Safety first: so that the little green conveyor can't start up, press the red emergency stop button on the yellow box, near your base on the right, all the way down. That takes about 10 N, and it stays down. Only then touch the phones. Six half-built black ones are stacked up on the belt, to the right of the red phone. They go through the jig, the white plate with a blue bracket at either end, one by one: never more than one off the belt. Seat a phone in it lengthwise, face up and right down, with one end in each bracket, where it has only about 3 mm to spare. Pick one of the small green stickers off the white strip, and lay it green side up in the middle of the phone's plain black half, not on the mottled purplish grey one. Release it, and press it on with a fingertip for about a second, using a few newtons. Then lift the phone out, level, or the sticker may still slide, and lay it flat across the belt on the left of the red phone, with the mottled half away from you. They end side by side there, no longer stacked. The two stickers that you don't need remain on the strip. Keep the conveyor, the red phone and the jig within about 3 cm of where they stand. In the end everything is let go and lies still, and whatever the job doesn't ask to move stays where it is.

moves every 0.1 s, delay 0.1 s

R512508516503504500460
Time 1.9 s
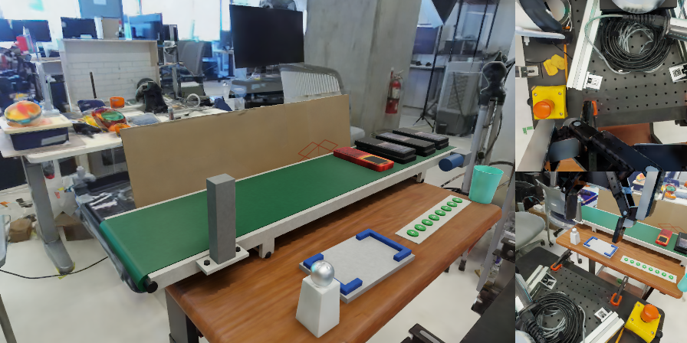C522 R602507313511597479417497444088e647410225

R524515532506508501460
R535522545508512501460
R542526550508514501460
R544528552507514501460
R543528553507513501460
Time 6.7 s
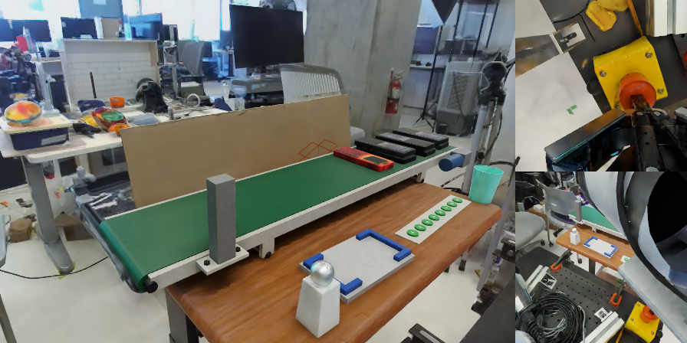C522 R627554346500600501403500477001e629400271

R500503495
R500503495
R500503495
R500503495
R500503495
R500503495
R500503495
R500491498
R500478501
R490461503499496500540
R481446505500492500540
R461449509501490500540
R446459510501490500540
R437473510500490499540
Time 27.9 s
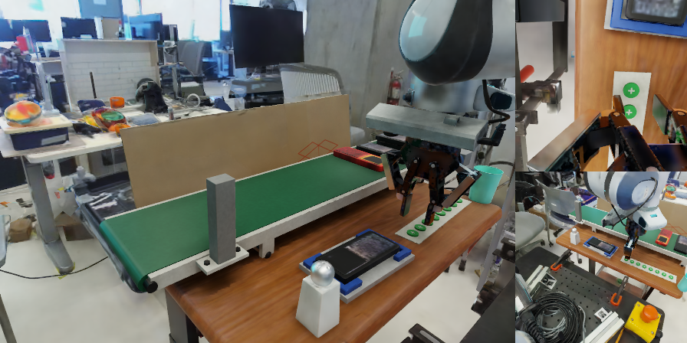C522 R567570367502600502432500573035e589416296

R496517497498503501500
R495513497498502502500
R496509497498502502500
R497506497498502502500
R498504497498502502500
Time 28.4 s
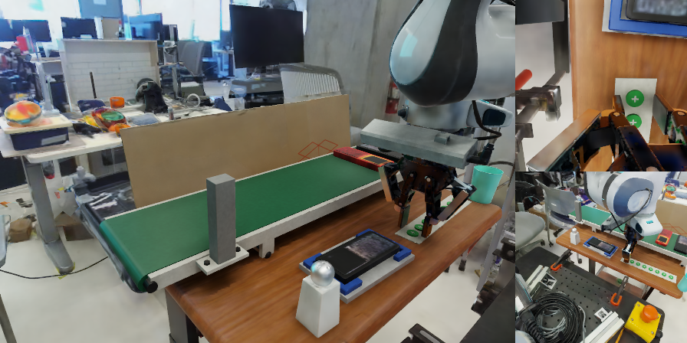C522 R567574367503600502433500574035e586419298

R498503497498502503500
R498503496498502503500
R498503496498502502500
R499502497
R499501498
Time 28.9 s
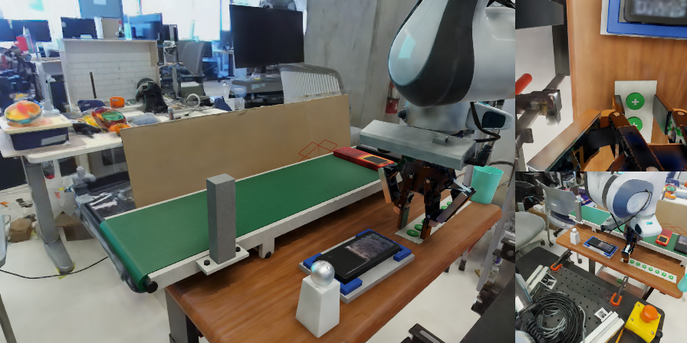C522 R567575367502600501435500576035e586420298

R499500498
hold
hold
hold
R500500499499499500471
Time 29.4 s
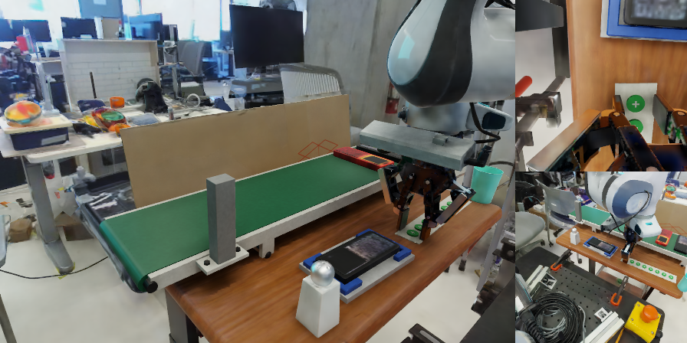C522 R566575367501600501435500576035e586420299

R500501499499499500471
R500501499499500500474
R501502499499500500484
R501502499499500500490
R501502499499500500490
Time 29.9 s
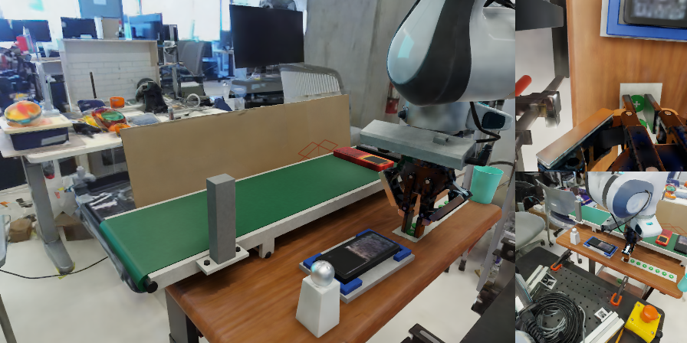C522 R566575367501600501434500575016e586420299

R501502498499500500490
R501502498
R501494498
R501486498
R489470490500501500490
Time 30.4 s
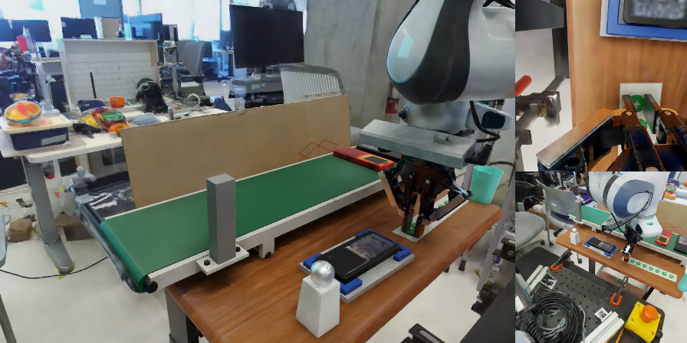C522 R566575367500600500434500575016e587419297

R479456483500502500490
R461458470501504500490
R448468457501505500490
R443481447501505499490
R445490445501506498490
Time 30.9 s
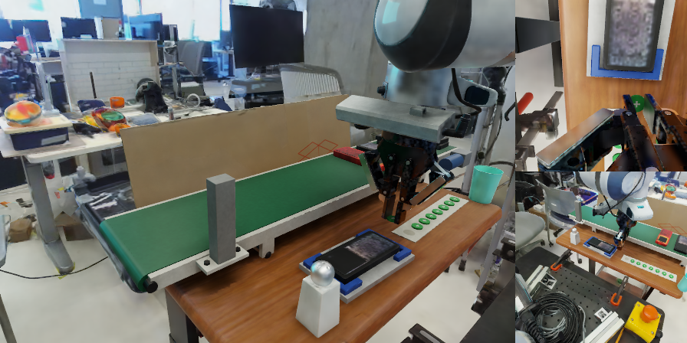C522 R550565359499600500435499576016e586415290

R447495447501506498490
R448496451501506498490
R467502467501505498490
R483507483501504498490
R497510497501503498490
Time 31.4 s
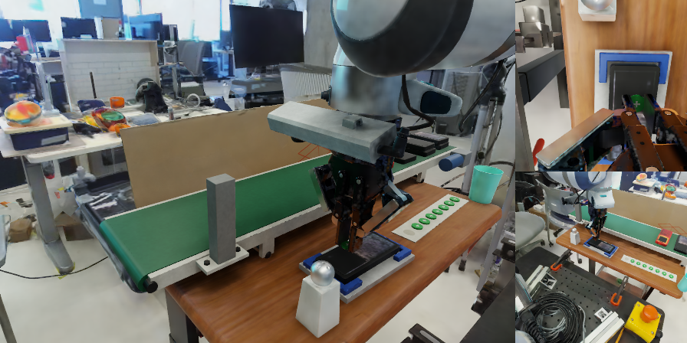C522 R531566341500600499438500578016e581415282

R503512504502503499490
R501510505502503499490
R498508504502503500490
R496505504502503501490
R496502504502503501490
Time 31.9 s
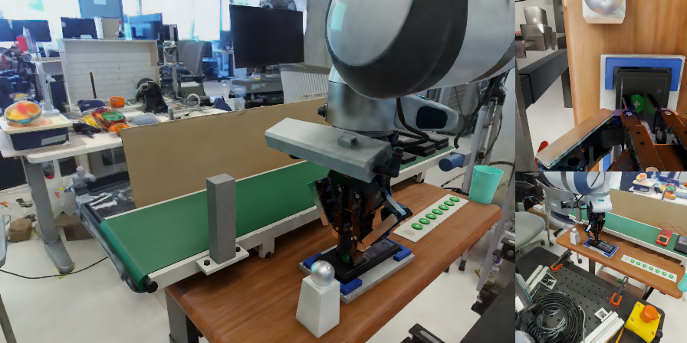C522 R533570341502600498439503579016e579417283

R496500504503502501490
R496499503503502501490
R496499503503502501490
R497499503502502501490
R498499502
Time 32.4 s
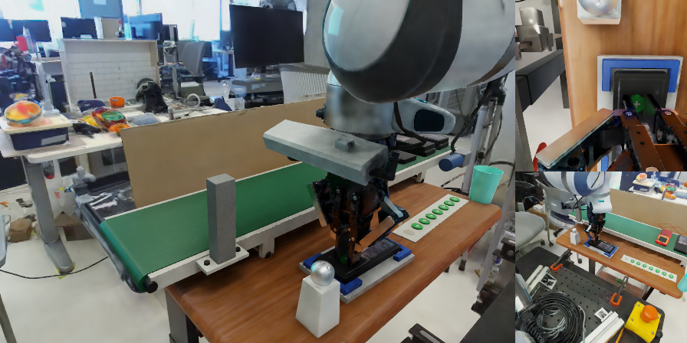C522 R532570342501600499439501579016e578417283

hold
hold
hold
hold
hold
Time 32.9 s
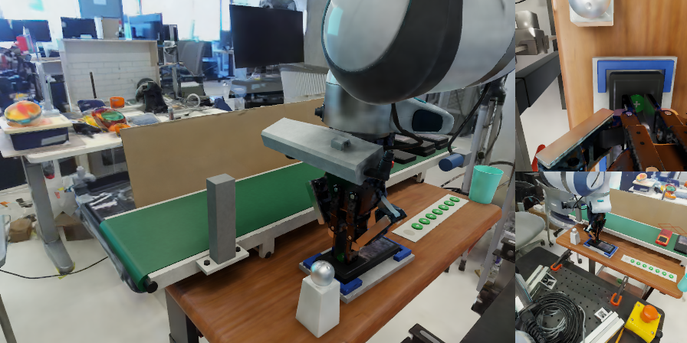C522 R532570342501600500440500580016e578417283

hold
R501501499500499500514
R501502499500499500513
R501502499500500500513
hold
